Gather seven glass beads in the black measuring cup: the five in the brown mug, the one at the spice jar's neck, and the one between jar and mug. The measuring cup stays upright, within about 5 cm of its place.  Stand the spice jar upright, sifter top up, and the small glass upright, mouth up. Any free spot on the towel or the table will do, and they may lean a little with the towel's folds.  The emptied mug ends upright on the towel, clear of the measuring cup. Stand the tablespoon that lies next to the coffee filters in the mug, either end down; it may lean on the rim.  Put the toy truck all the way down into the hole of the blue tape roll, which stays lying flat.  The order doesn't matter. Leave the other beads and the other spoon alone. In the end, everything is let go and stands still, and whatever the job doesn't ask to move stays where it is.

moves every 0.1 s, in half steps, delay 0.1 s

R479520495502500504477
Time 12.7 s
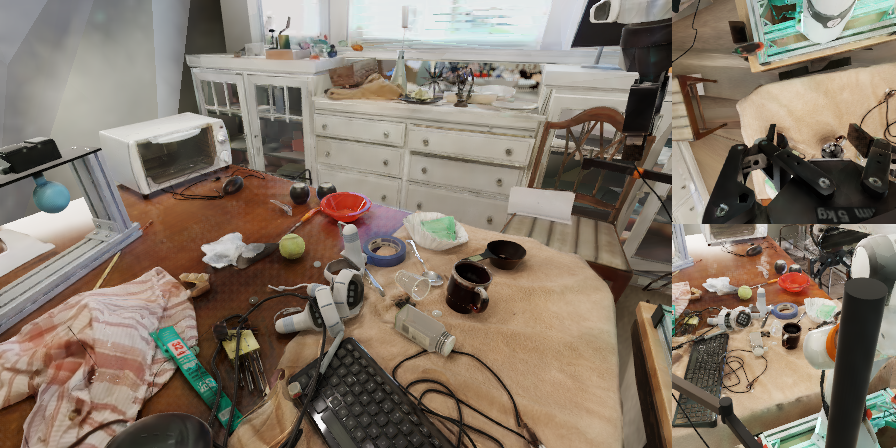C532 R610545369525597497434514426089e682471289

R456542490503500507477
R456540490503500507480
R443552484503502509490
R433556481504504512500
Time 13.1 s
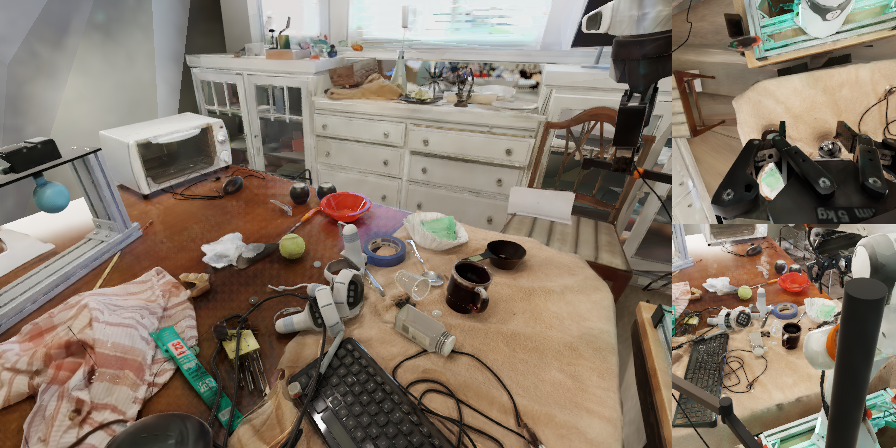C532 R607549368523597498435514426066e682471290

R425564479504504515500
R439554480504504512500
R437556479504504512500
R431558480505504513500
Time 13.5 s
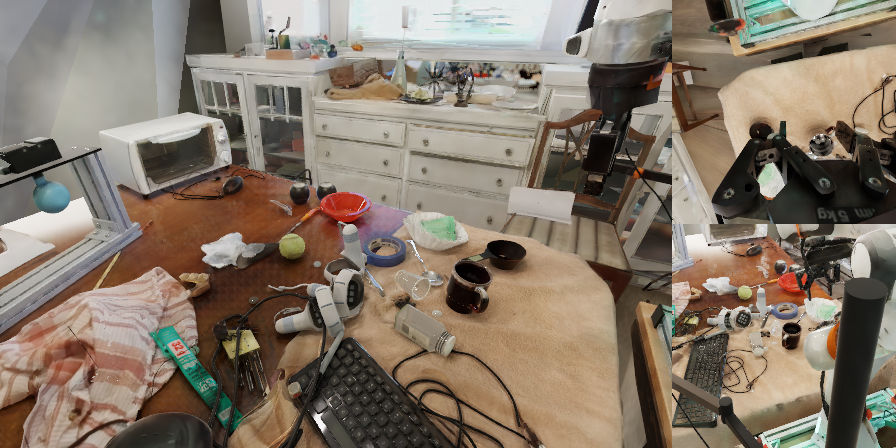C532 R598558366518598501434513426066e680470292

R425564479504504515500
R436554481504504512500
R436556481504504512500
R431558480504504512500
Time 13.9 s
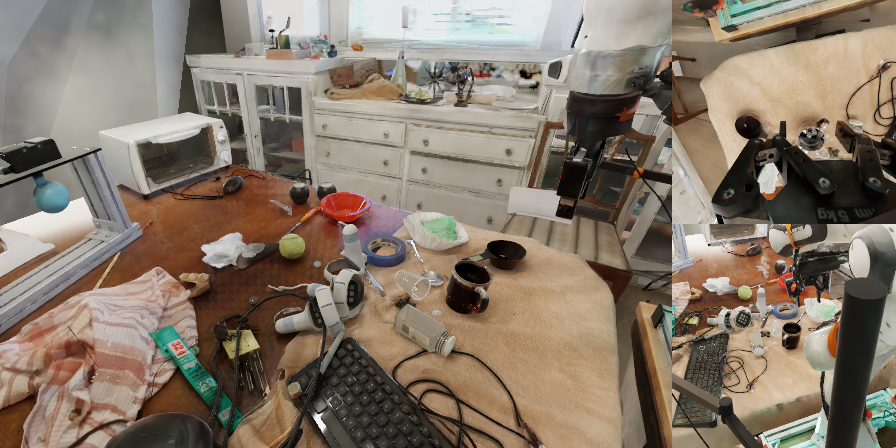C532 R589566364513599503433511427066e677468295

R425564479503504514500
R437554479502504511500
R436556481502504511500
R431558480504504512500
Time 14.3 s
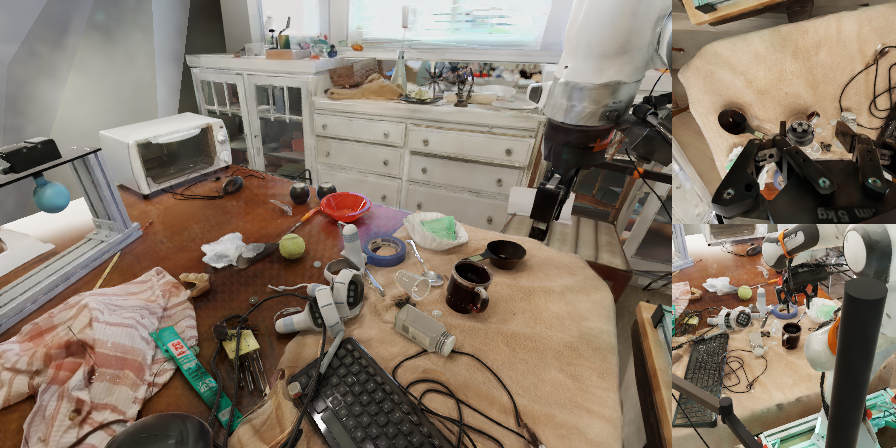C532 R580574362508600506432509427066e672466298

R424564477503504514500
R437556479502504511500
R435558478502504511500
R431560480501504513500
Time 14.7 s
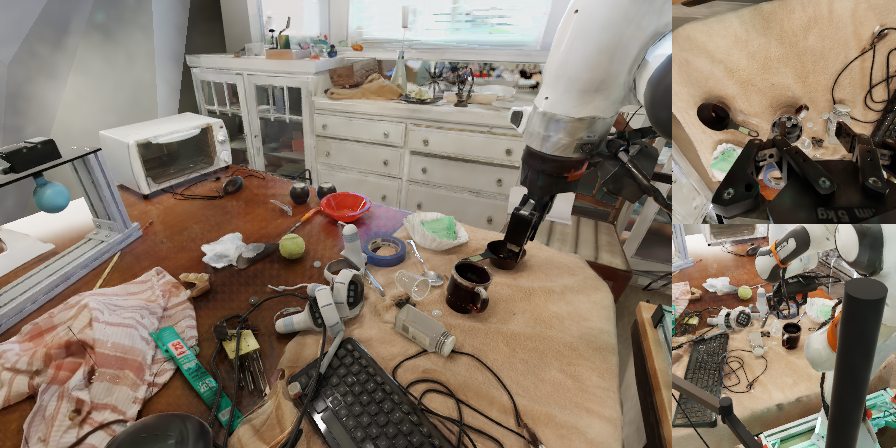C532 R571582360502600509432508427066e665463303

R424564477503504514500
R437556479502504511500
R436558481502504511500
R432560483504504512500
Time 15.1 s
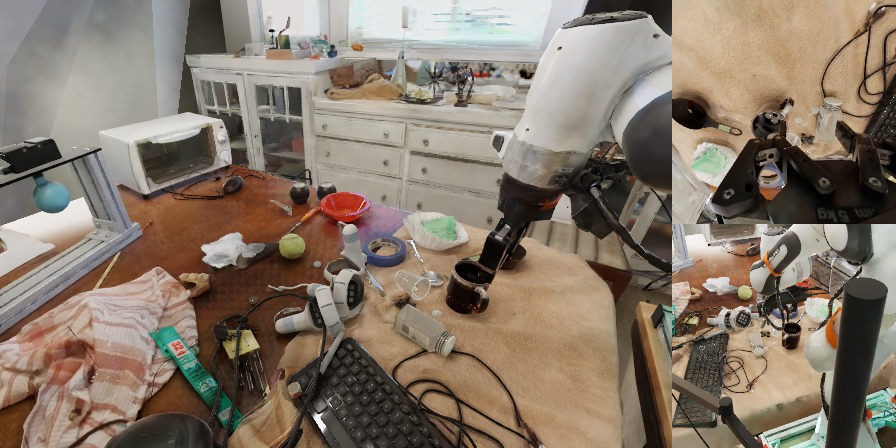C532 R563591357497599510431505428066e655462308

R428562485504504512500
R443550491503502509500
R447546496504502508500
R450538500504502508500
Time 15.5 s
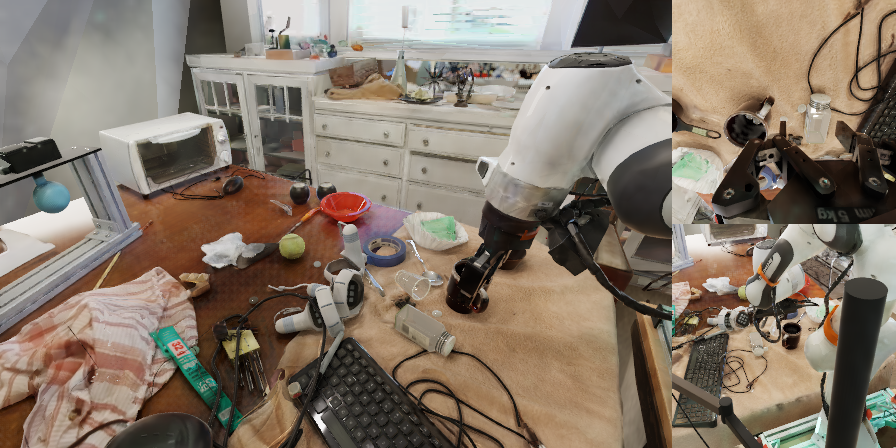C532 R555599353492599512430502428066e646462313

R451532501504504508500
R455528499503502507500
R463522501501502506500
R467518502501502506500
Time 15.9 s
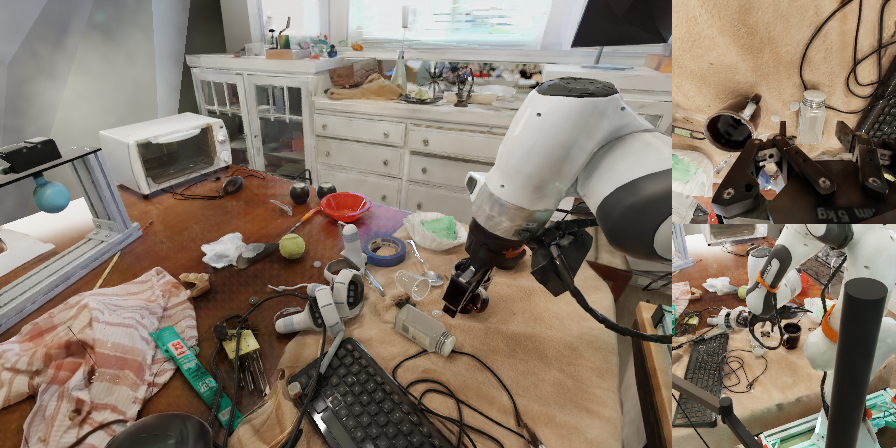C532 R550604352489598513430502429066e639463317

R471516504501502506500
R472514503501502506500
R472514503501502506500
R473512501
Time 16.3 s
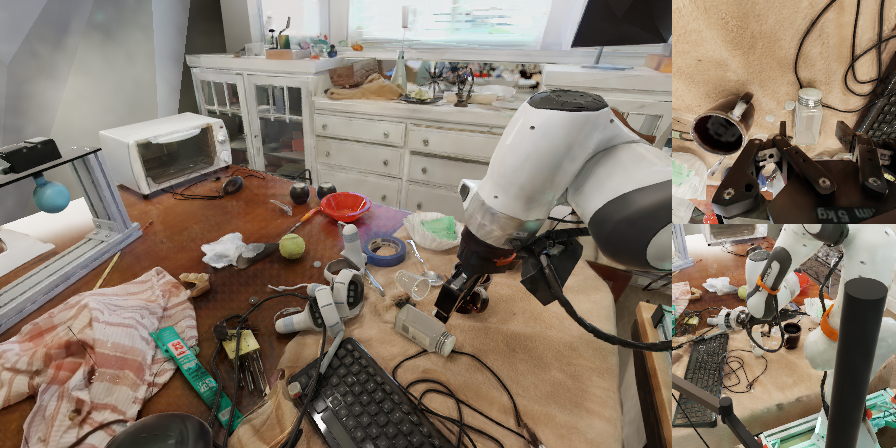C532 R547606352488598514430501429066e635464320

R474512502
R479508503
R483504503
R487500505
